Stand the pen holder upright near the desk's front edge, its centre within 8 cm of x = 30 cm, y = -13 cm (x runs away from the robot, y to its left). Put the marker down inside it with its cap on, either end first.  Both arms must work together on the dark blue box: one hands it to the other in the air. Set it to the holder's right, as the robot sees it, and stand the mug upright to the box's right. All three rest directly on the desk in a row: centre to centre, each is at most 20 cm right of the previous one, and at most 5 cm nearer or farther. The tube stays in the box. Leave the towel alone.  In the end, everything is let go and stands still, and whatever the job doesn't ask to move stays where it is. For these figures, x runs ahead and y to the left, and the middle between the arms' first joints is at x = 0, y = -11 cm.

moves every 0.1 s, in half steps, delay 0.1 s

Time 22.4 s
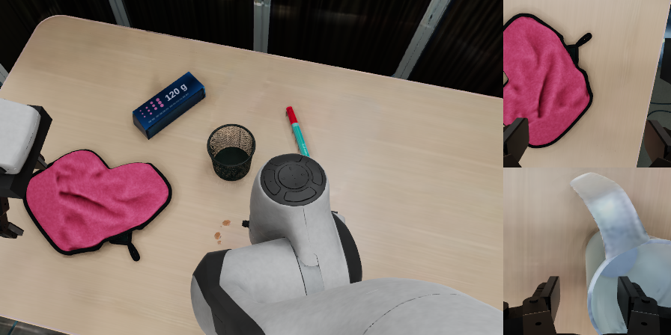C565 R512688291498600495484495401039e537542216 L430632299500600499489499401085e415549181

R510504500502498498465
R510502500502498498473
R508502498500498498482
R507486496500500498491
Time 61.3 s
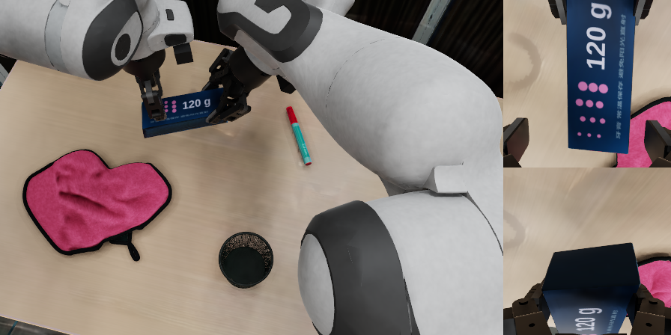C565 R481677364438577486523501403051e539576267 L457663362500600502523502403085e427551257

R546418437498474500490 L358458498492502502500
R575416402500458498490 L386488494492502500500
R602442367500442498490 L436506489492504500500
R616470348500434498490 L470514486492504500500
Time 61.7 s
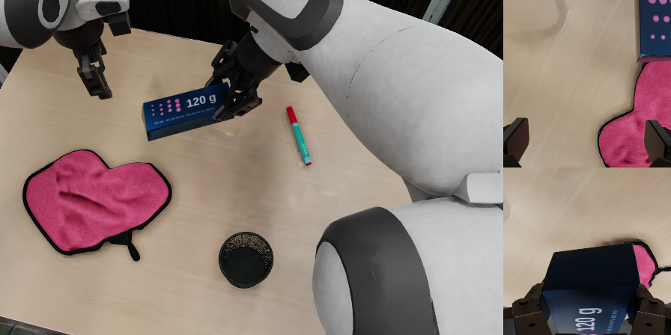C565 R486666358439576477536500407051e541572263 L437652364500600504524504403085e423547251

R620494337500430498490 L490514484492504500500
R617504333502430498490 L493514485492504500500
R615506332502428498490 L493514485492504500500
R613504330502428498490 L493514485492504500500
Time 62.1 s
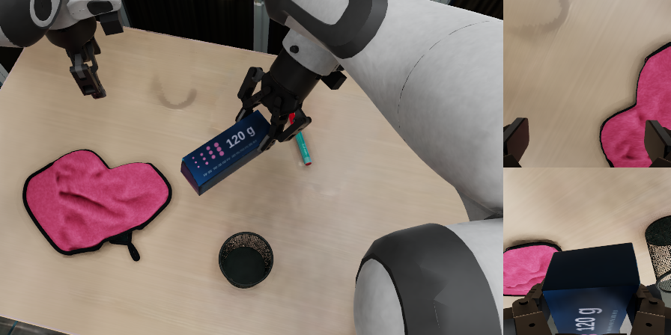C565 R504663338451576457565500424051e546564257 L436652364500600503523503403085e422547251

R613500330502426500490 L493514487492504500500
R615498330502426500490 L492512493
R613514334502428500490 L493510497
R612530337502430500490 L494506501
